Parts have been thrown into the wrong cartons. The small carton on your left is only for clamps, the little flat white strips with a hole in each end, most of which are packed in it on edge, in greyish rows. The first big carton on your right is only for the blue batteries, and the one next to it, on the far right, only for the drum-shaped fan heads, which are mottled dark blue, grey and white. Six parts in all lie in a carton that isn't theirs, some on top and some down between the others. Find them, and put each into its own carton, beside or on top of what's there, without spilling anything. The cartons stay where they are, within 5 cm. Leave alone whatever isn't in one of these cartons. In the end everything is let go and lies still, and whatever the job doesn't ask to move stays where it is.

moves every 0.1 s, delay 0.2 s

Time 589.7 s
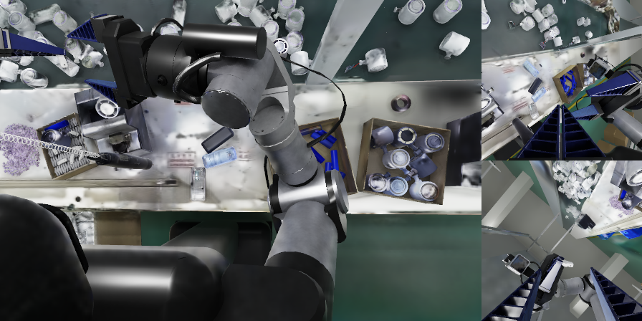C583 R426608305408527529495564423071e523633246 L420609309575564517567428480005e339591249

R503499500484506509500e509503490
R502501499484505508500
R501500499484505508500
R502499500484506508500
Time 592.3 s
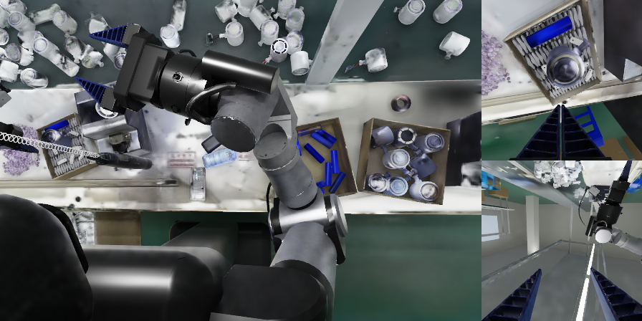C583 R428607305408519534467508406071e523637236 L350684276521596482598478499004e331592231

hold
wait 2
L500506500
L500512499
L501516498
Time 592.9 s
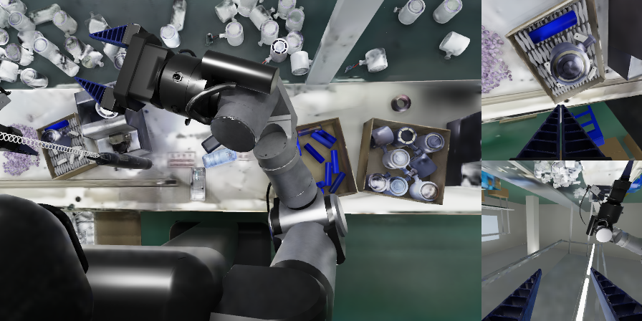C583 R428608305408519534467508406071e523637236 L350684276521596483598478500004e331593231

L500514499
L500514499
L500514500
L501515499
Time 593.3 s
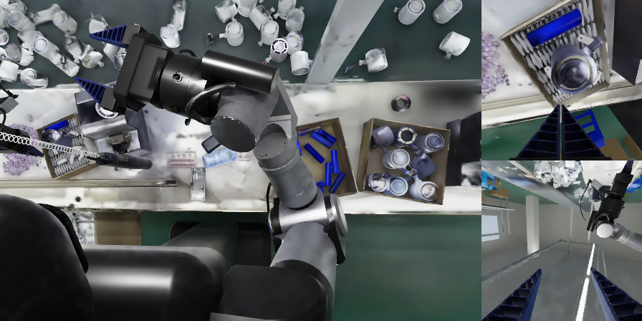C583 R428608305408519534467508406071e523637236 L350690275521596483598478500004e332596231

L501515499
L500510499
L500510500
L499513500
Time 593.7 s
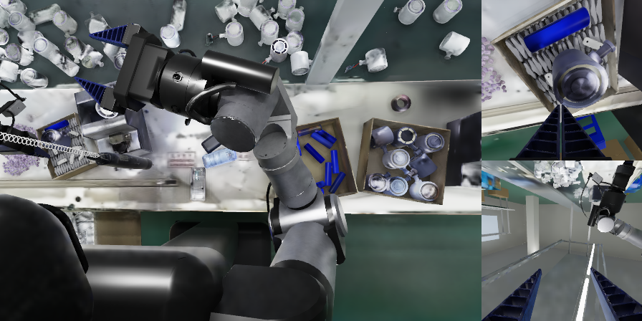C583 R428608305408519534467508406071e523637236 L350696275522596482598478500004e334600232

L500510499
L499507500
L500508501
L500506500500500500514
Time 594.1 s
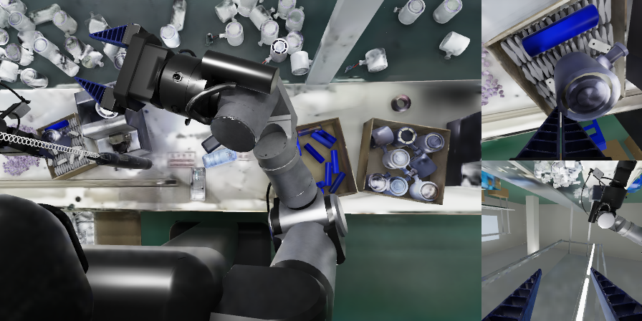C583 R428608305408519534467508406071e523637236 L350699275521596483598478500004e335602232

L500502500500500500514
L500500500500500500511
hold
hold
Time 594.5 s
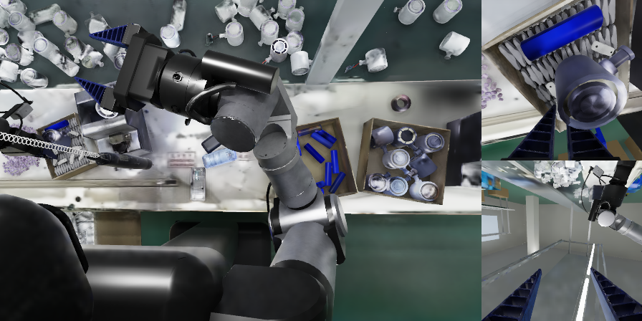C583 R428608305408519534467508406071e523637236 L350701275522596483598478500017e335602232

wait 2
L500486501
L500472501
L501468506507501502540
L503472509514503503540
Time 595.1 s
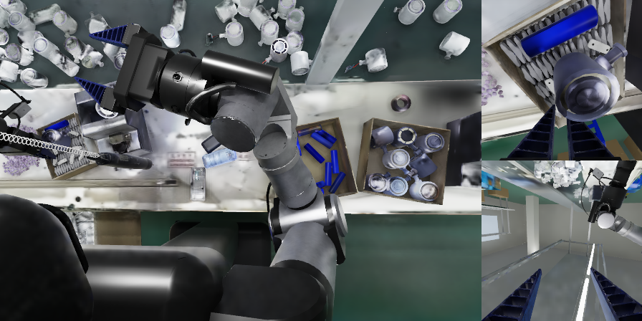C583 R428608305408519534467508406071e523637236 L350695275522596483598478500017e333598230

L506476510517505503538
L506479510518504503518
L507480510518504503507
L506480509518504504500
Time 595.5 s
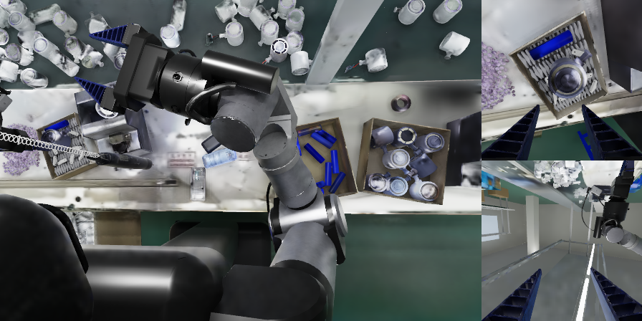C583 R428608305408519534467508406071e523637236 L351685281517598505598484492067e328585223

L507479510518504503500
L507480509518505503500
L505489503510503502500
L505499495
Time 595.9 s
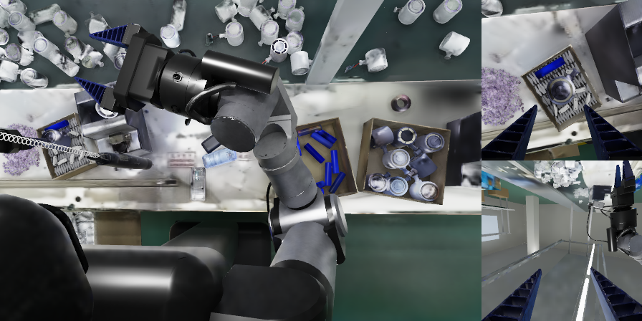C583 R428608305408519534467508406071e523637236 L353675287512594532598493484067e327570219

hold
hold
hold
L500506501
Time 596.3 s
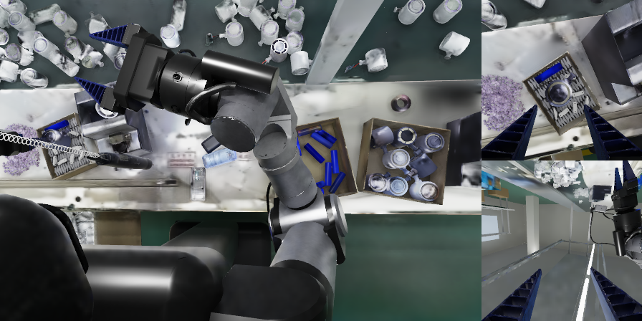C583 R428608305408519534467508406071e523637236 L354675286512594533598493483067e328565219

L500512502
L500515502
L499514502
L499514502
L499515502
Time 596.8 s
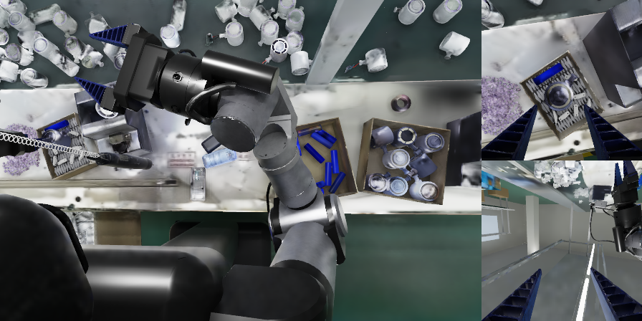C583 R428608305408519534467508406071e523637236 L354680286512593533598493482067e327574216

L500515502
L500515502
L500513502
L499513502
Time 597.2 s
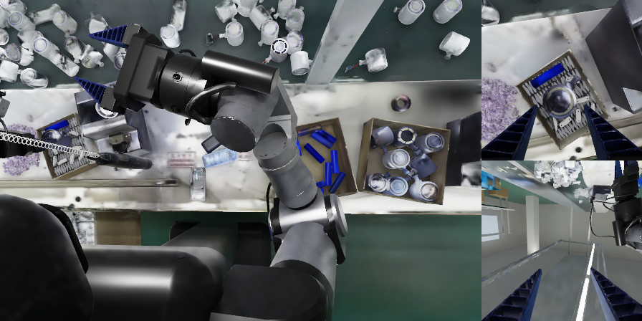C583 R428608305408519534467508406071e523637236 L354686287512593533598493482067e327582215

L499514502
L499511501
L500509500
L499509500
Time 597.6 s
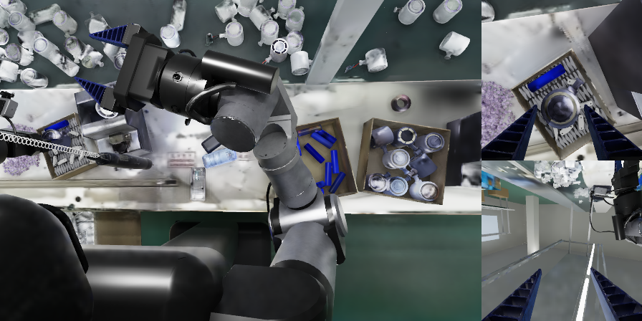C583 R428608305408519534467508406071e523637236 L354691288512593533598493483067e328588215

L500506500500501501460
L499502500500501501460
L500500500500500500460
L500500500500500500460
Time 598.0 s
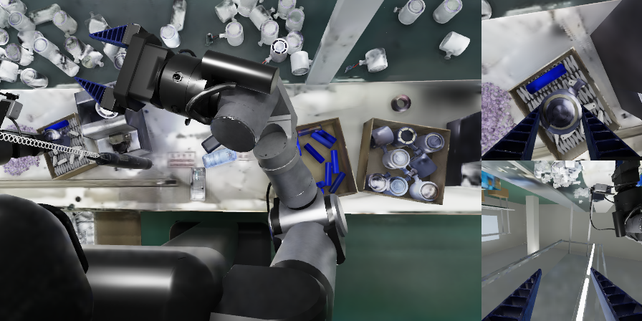C583 R428608305408519534467508406071e523637236 L354693288512594533598494482054e328590215

L500500500500500500460
hold
L500487500
L501474500
L517466506500502493490
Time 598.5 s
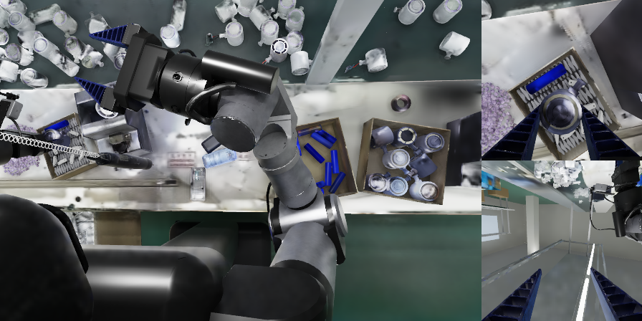C583 R428608305408519534467508406071e523637236 L354692287512594533598494482054e328588216

L533465509499503486490
L539464514500504483490
L542465516501504482490
L523480511501502490490
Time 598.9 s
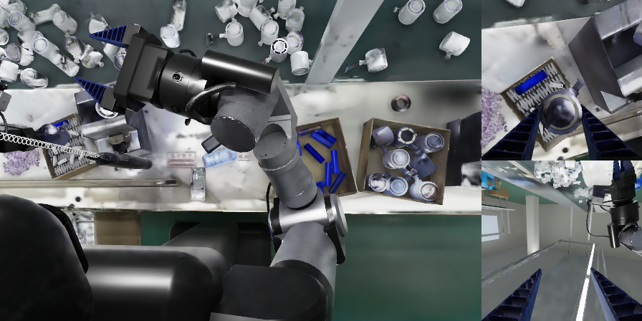C583 R428608305408519534467508406071e523637236 L364680289525592531596480480054e327580217

L505494505
hold
hold
hold
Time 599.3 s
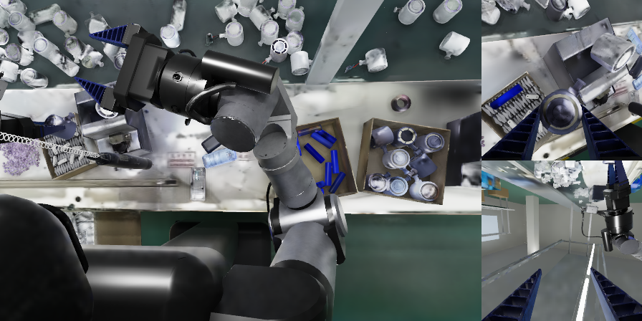C583 R428608305408519534467508406071e523637236 L372673293537587531592469477054e327580218

L505492503500501495490
L511483505500502490490
L515476508500502485490
L518473509500502482490
L518470511500502482490
L518469512500503482490
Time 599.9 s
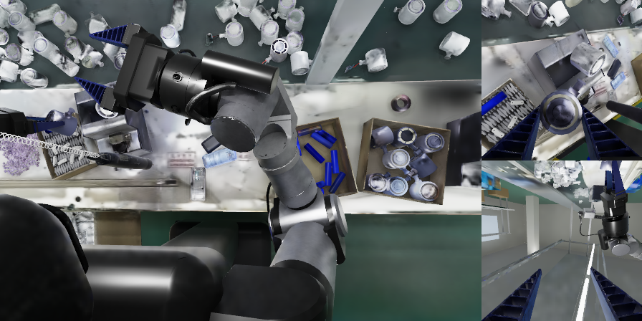C583 R428608305408519534467508406071e523637236 L378665294553580529585454474054e327582218

L519469512500503482490
L519469512500502482490
L519469512500503481490
L519469511500503481490
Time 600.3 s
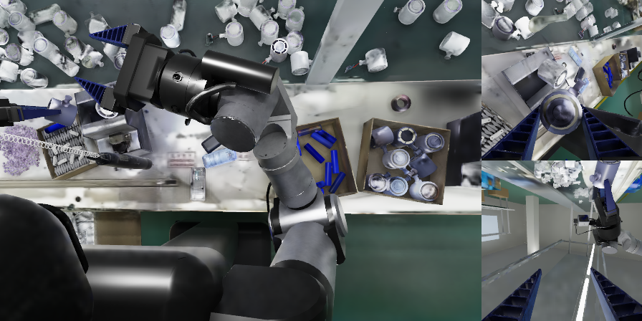C583 R428608305408519534467508406071e523637236 L387652298575561525566431470054e329592220

L520470511500503482490
L520470510500503482490
L520470510500503481490
L520470510500503481490
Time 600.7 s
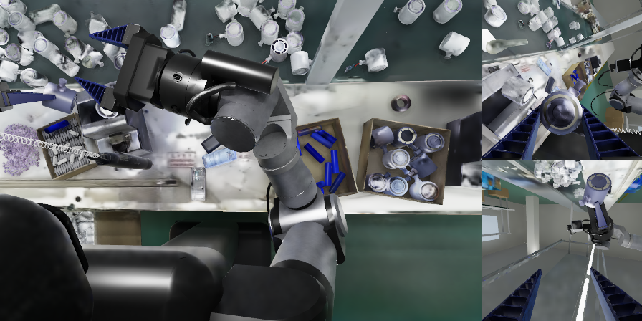C583 R428608305408519534467508406071e523637236 L395639302590538521543416468054e333601226

L520470510500503481490
L520469510500503482490
L520470510500503482490
L520469509499503481490
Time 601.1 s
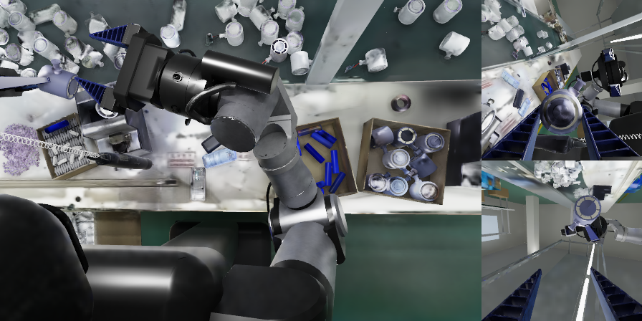C583 R428608305408519534467508406071e523637236 L403626306598512517517407466054e338608233

L519471509499504481490
L518471509500504482490
L515476508500502486490
L512481506500502489490
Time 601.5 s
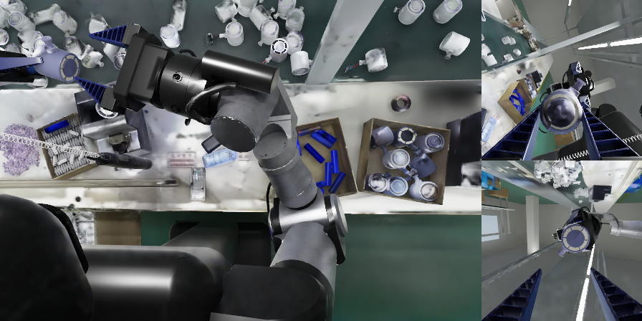C583 R428608305408519534467508406071e523637236 L411614310598485512490406466054e345615239

L508488504499501493490
L505493502500501495490
L502497500
hold
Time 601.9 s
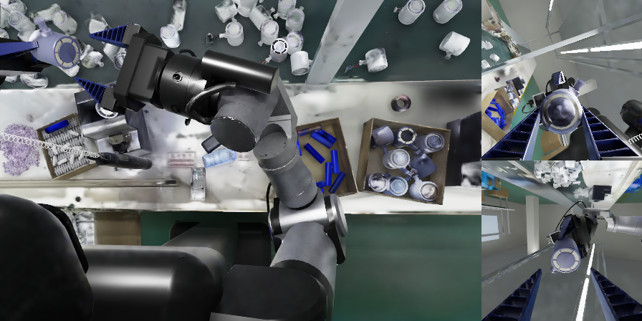C583 R428608305408519534467508406071e523637236 L415609311596475510480408467054e349617243

hold
hold
R492499503
R485498506
R484498505
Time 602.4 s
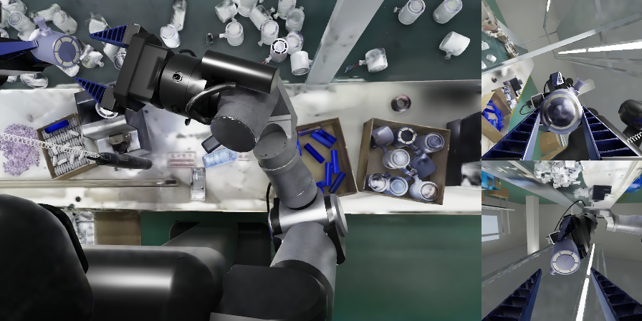C583 R427608306408519535466509406071e523637237 L415609312596473510478408467054e350618243

R487500504e505494510
R489501503e509493510
R491503503
R492502502
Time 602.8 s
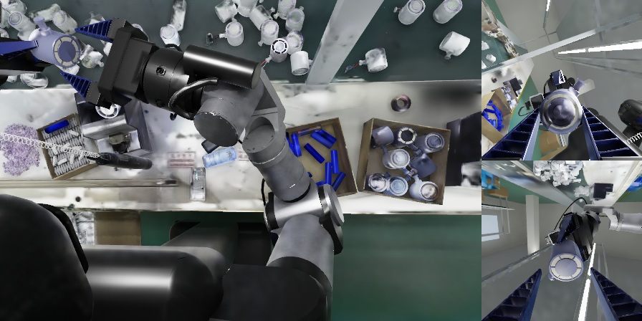C583 R421607307408519535466508406071e521636241 L415608312596473510478408467054e350618243

R493501503
R496500501e507495505
R496500502e509495506
R494502502
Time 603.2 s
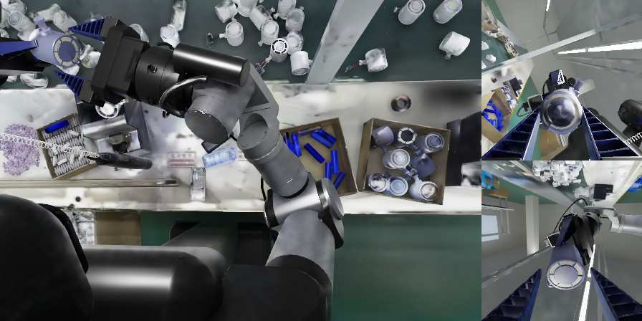C583 R419607308408519535466508406071e521635243 L415608312596473510478408467054e350618243

R495502502
R498501500499500500460
R500500500500500500460
R500499500500500500460
